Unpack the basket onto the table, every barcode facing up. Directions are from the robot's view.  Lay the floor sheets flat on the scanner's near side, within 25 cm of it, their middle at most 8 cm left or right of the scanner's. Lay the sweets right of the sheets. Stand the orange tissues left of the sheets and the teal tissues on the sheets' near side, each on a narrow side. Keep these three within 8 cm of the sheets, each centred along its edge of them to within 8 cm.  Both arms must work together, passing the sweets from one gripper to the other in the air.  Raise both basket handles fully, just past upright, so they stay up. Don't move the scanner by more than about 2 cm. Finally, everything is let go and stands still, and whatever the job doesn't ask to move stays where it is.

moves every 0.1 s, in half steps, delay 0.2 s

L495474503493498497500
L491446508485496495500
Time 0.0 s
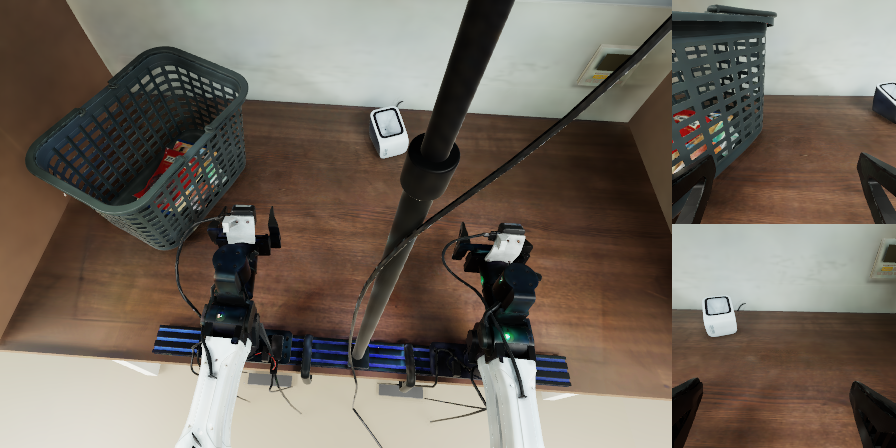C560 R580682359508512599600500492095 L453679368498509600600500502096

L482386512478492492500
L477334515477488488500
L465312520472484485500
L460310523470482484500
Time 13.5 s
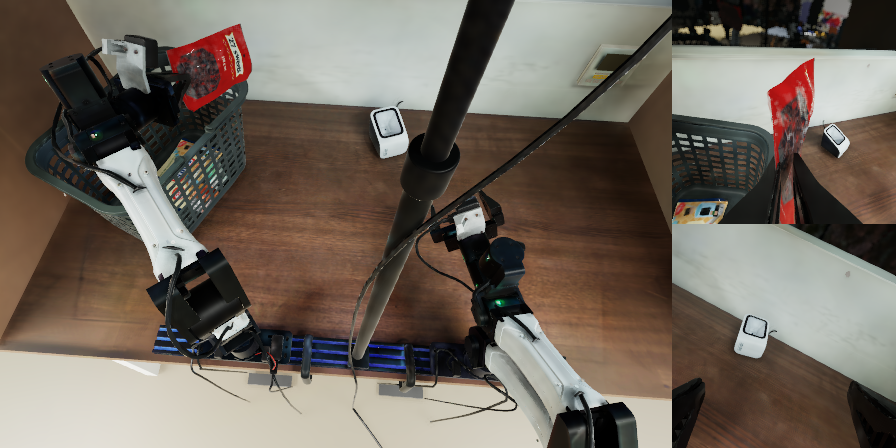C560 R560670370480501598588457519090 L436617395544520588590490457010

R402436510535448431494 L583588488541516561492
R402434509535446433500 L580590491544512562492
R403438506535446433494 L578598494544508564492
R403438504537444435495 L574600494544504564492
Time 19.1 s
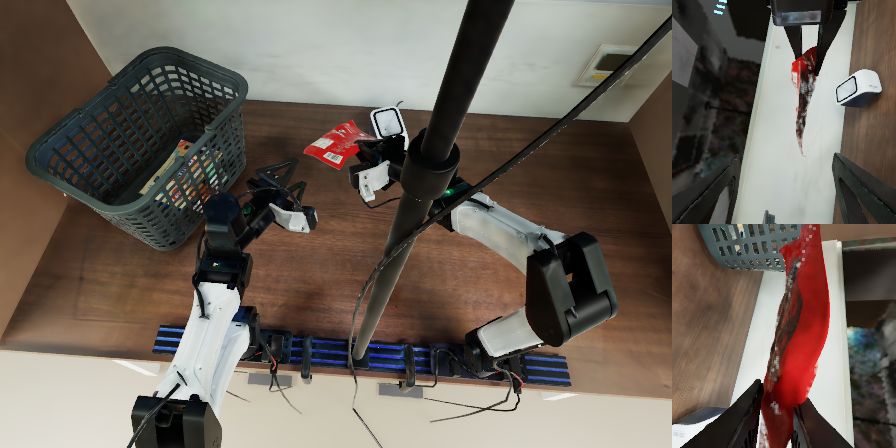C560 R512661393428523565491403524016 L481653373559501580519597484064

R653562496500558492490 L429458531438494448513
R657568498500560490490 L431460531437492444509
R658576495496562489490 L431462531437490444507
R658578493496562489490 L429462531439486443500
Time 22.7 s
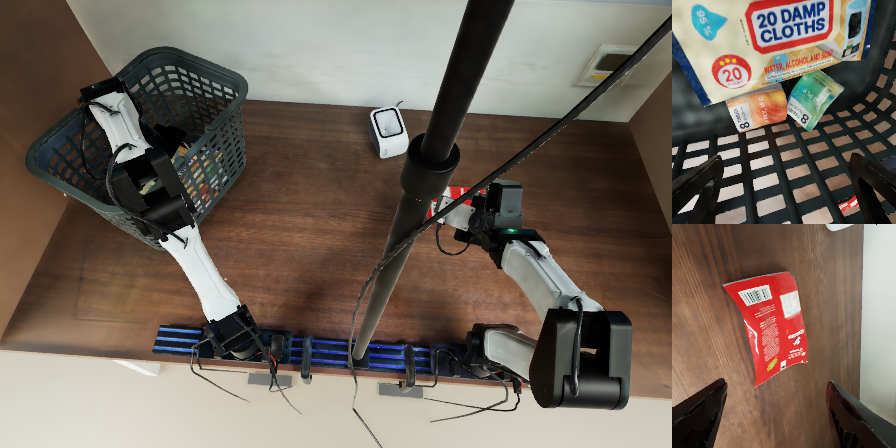C560 R575695377498571571529433568063 L408690400528595514543475587085

R410452488497524580500 L487562497464474505500
R409452486495524583500 L491540494478482505500
R409452486495524583500 L494522493486490503500
R409452485493524583500 L494516493490494502500
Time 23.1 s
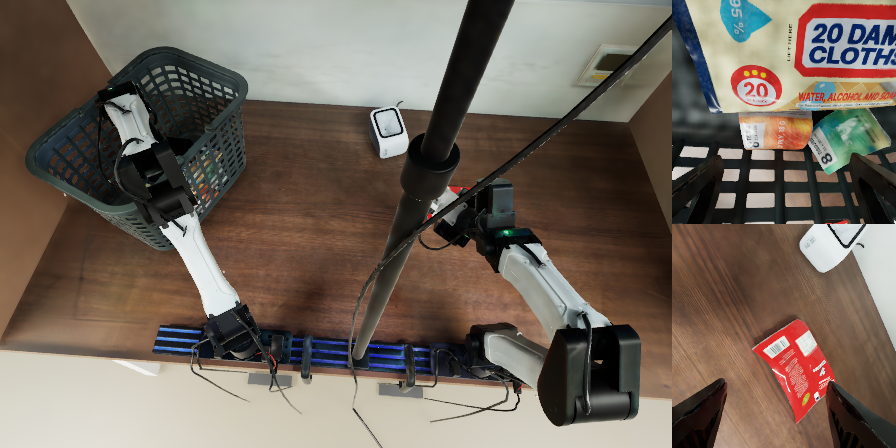C560 R561691375480568571559451564063 L407701400527596496529496596085

R412462480491522584500 L498520492492498500500
R415474475485522583500 L500524492490498500500
R418486468480522582500 L500522492491500498500
R420490470478522580500 L503518493493500497500
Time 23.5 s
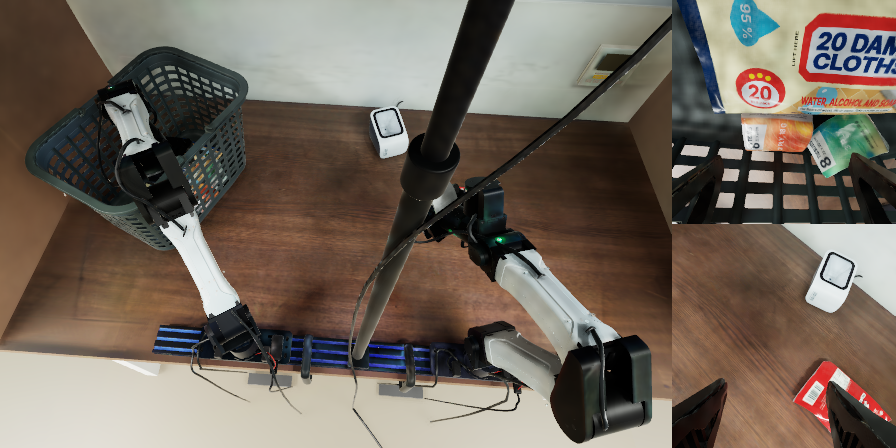C560 R546681374461554575579478557063 L406700401525597496526497597085

R431492472479524574500 L501508496
R442494477478526570500
R472504485481522545500
R499514494485518524500
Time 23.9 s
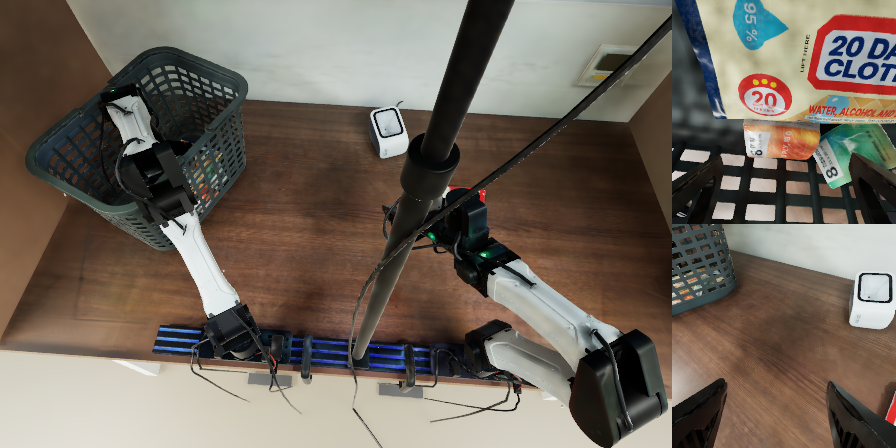C560 R530676370445538574583516553063 L406703400526596493525500597085

R512520499490514508500
R512518499495510503500
R510518498498506498500
R507518496
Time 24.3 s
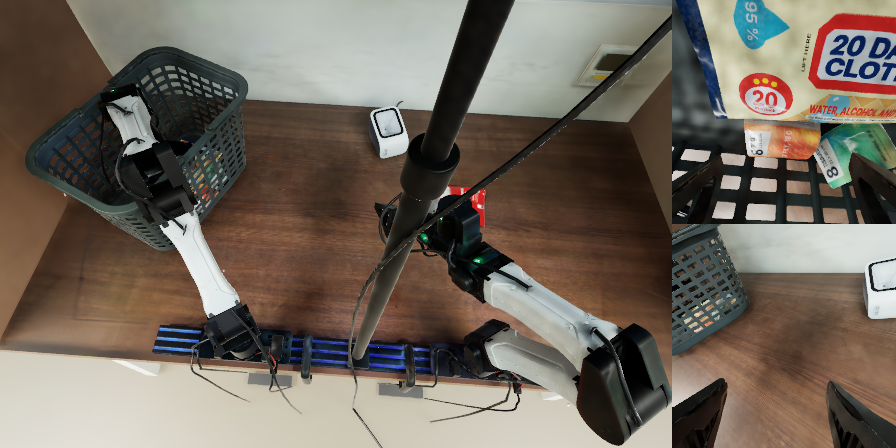C560 R528675369444535575583532546063 L406703400526596493525500597085

R505512497
R504504499
hold
hold
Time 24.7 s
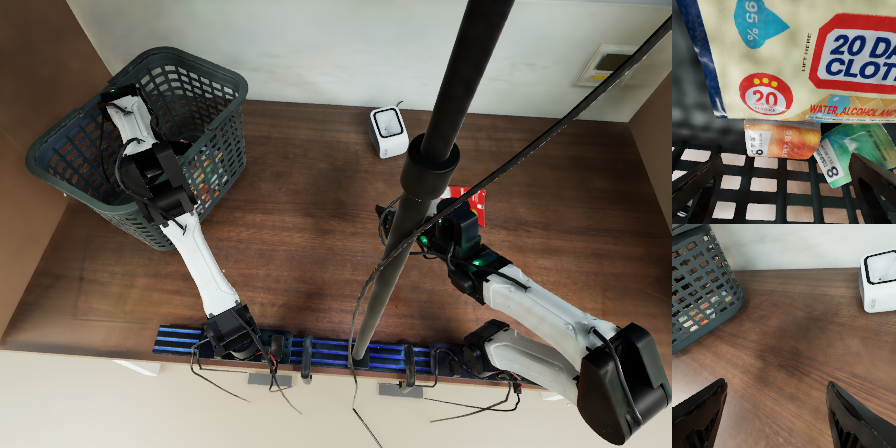C560 R528677369446536576584533544063 L406703400526596493525500597085

hold
hold
hold
hold
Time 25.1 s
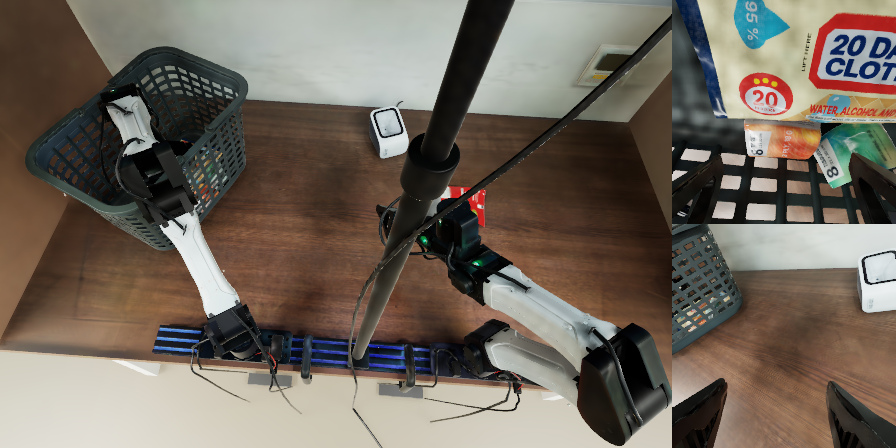C560 R529677369447536576584532543063 L406703400526596493525500597085

hold
L507520496501508504500
L513542493502516508500
L517548492504520509500
L518528496509522512500
L509510502511516512500
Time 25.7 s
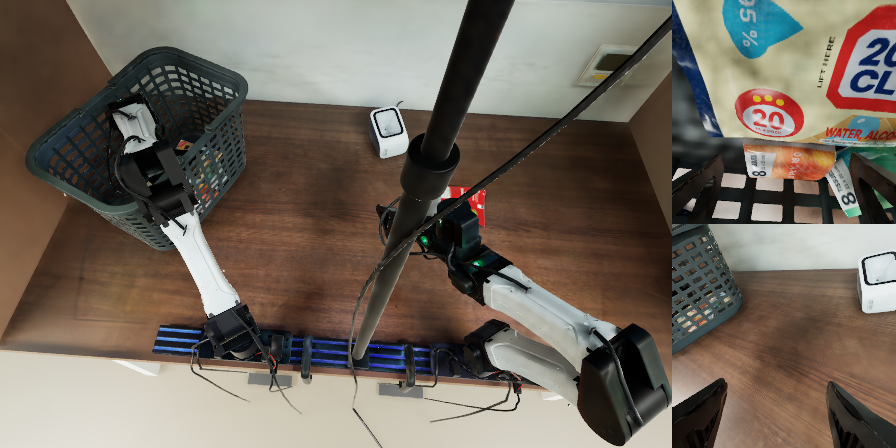C560 R529677369447536577584532543063 L408711398527596489529503596085

L502504502508510510500
L500506502508506509500
L499510504508504509500
L499508504506504507500
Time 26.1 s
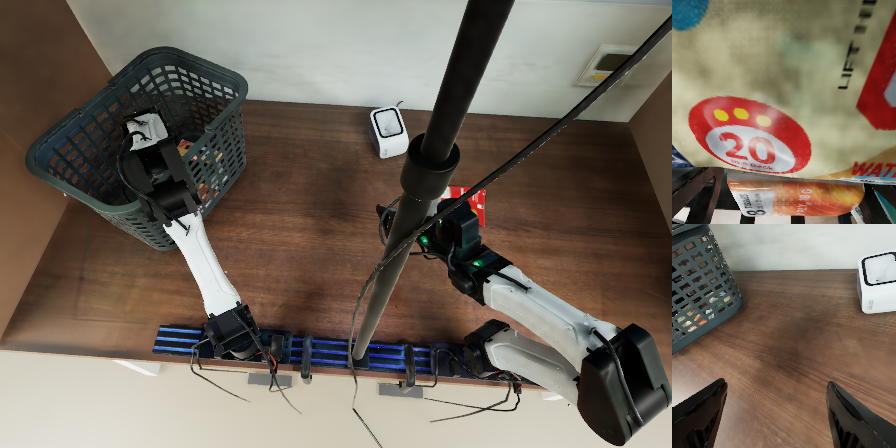C560 R529677369447536577584532544063 L411717396524596489535502593085

L499506504503504505500
L499506504501502506470
L499506504501502506470
L498506498499502506485
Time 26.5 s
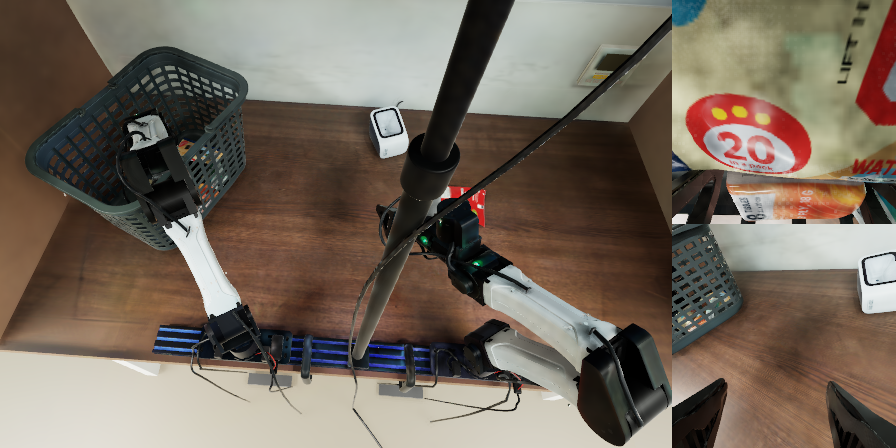C560 R529677369447536577584532544063 L411718397523597491536500593078

L497506497499502506485
L497504497497502505485
L497504497
L498504498
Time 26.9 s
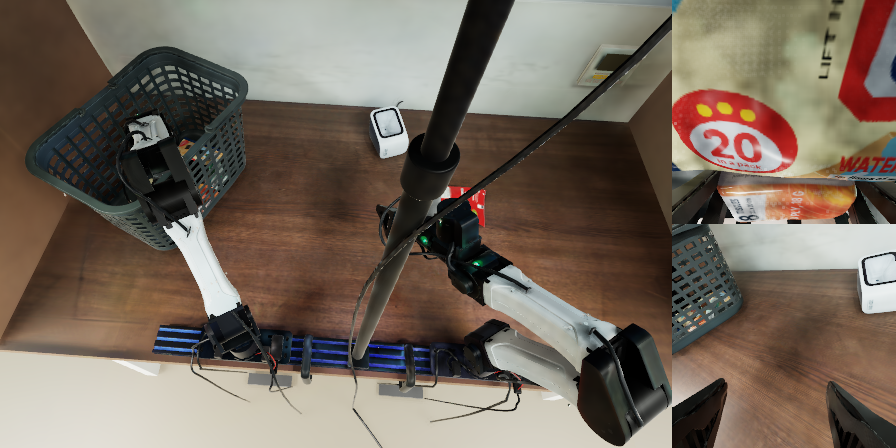C560 R529677369447536577584532544063 L411718397522597492537499593071

L498504498
L498504498
L498504498
L498504498
L498504498
L498504498
L498504498
L498504498
L498504498
L498504498
L498504498
L494486499
L490466502
L485442507
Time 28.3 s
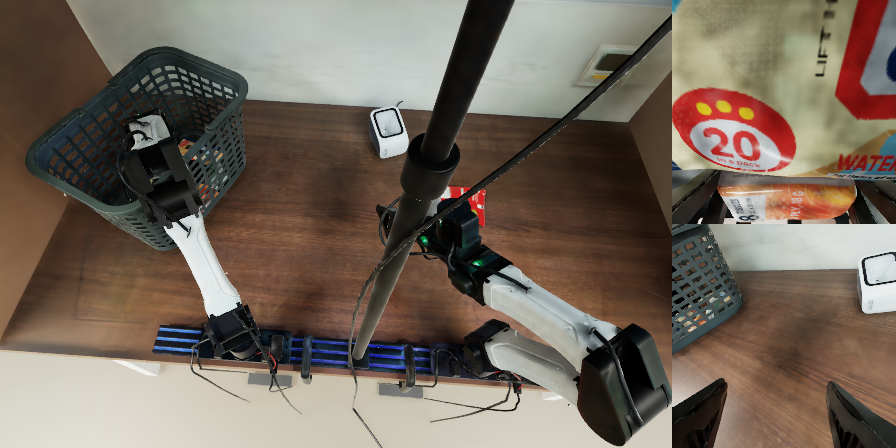C560 R529677369447536577584532544063 L411718397521597492537500593071

L484426522508498500490
L483412526516498501490
L485402524521500502490
L488380523529502504490
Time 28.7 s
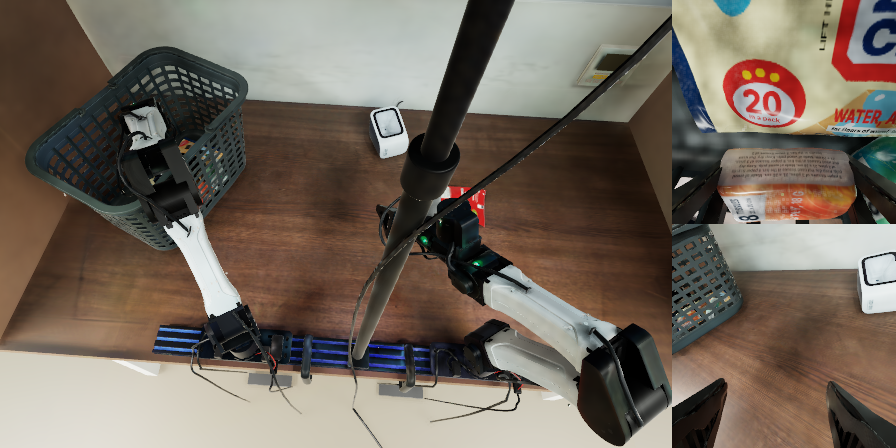C560 R529677369447536577584532544063 L410710396519597488538504592071

L488356523540502508490
L493328524551504510490
L497310523558506512490
L509310523561508510490
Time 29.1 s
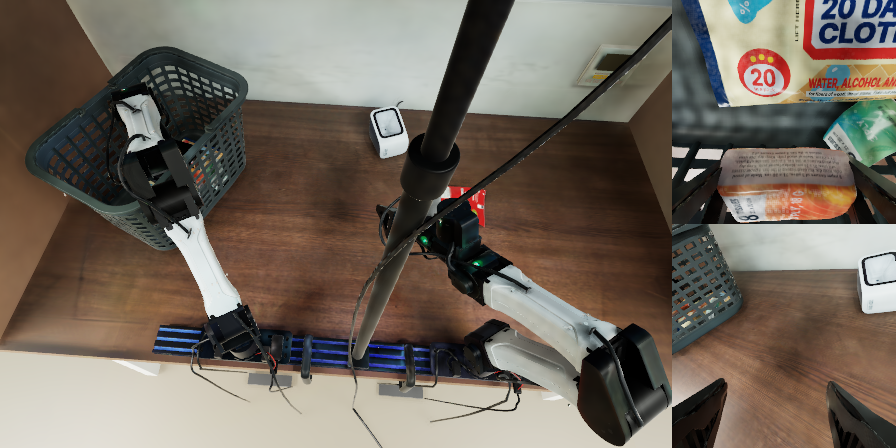C560 R529677369447536577584532544063 L409698398516599494540499592071

L521316520561510508490
L534328515558512502490
L542336514555512501490
L552348514553514497490
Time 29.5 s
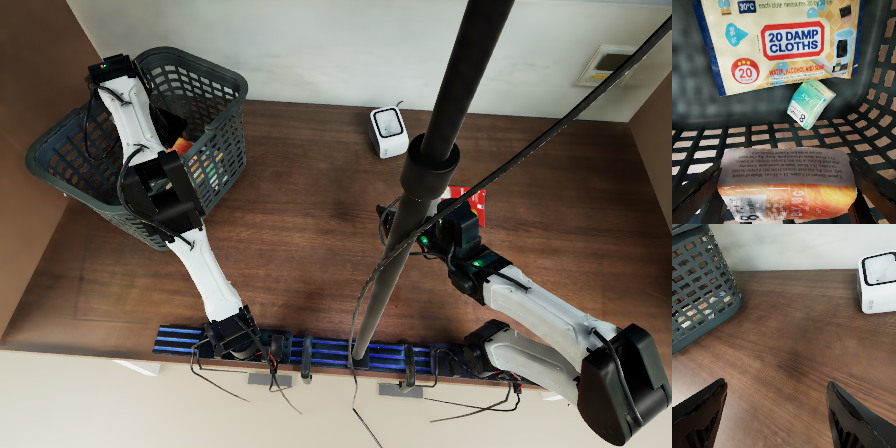C560 R529677369447536577584532544063 L409674401508598519544480587071

L557354510550514496490
L577356508550516494490
L591354507549516490490
L626362498543514479490
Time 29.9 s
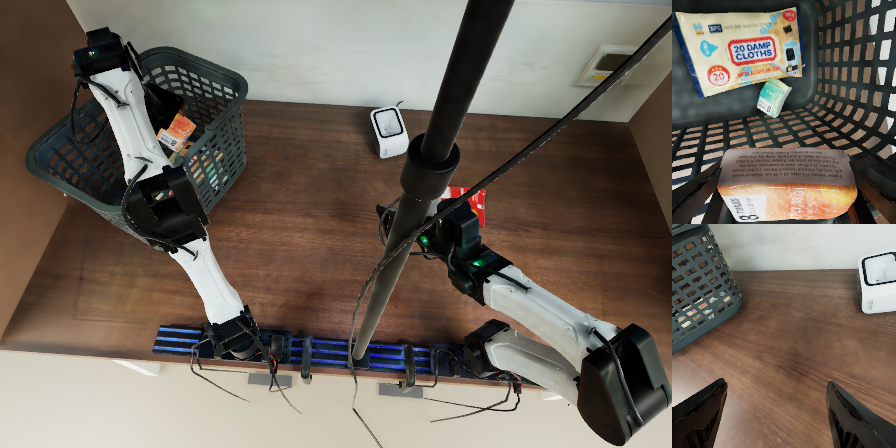C560 R529677369447536577584532544063 L414656402507592538548464580071

L653374488537510470490
R485488505491498516500 L674424471519504455490
R470476511480496531500 L680470460503498446490
R452460516469494547500 L671520456484492442490
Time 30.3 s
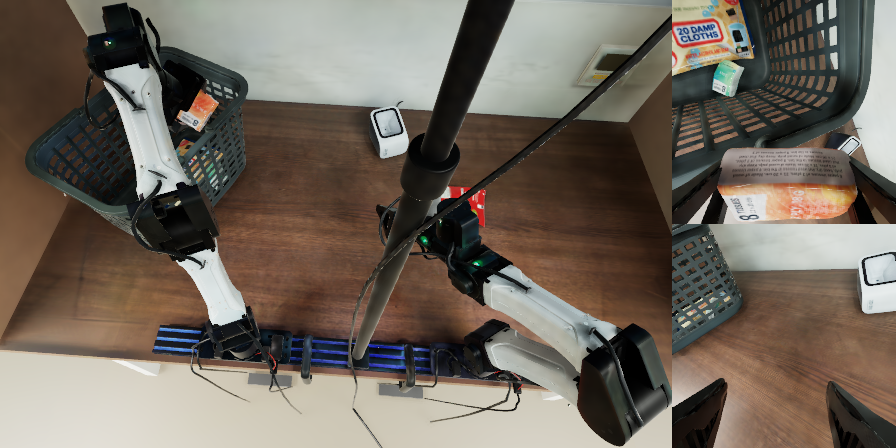C560 R529677369446536576584532544063 L432642403515585551551449569071

R439438523463492559500 L665546457473488440490
R436426526459492568500 L654560455465484442490
R436428526458490570500 L649560452461484443490
R439436523457490566500 L645558451458484446490
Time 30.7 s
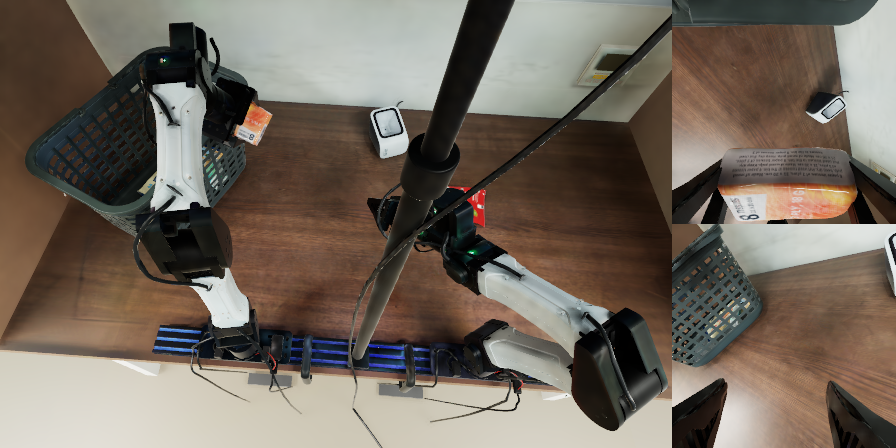C560 R522673371437535570574554540063 L459650398534584542538447576071

R444442518458490562500 L643558453456484446490
R448460523468494543500 L620542458461484453490
R449478531479496525500 L598524463467486460490
R448492542488498513500 L561496477479490470490
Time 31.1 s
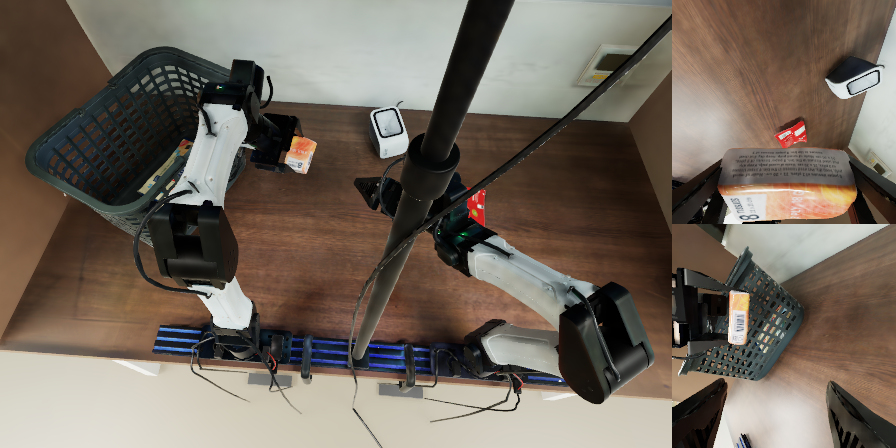C560 R513666374425525562551581530063 L481667391549584525523460589071

R439496541495498507500 L536478484489494478490
R438496544 L521470493496496482490
R441496547 L517472494501500484490
R445496550 L517472494501502485490
